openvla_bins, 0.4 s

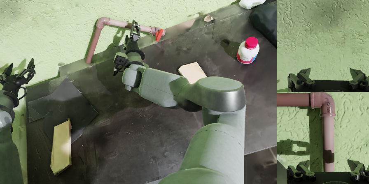R -36 -284 970, -9 -76 64, 37 -62 -69, 85. L -447 -115 837, -5 -77 64, 97 -20 -15, 89. Camera 854, -22 -39 -89

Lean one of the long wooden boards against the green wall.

142 156 107 114 129 127 255 128 128 128 128 128 128 255
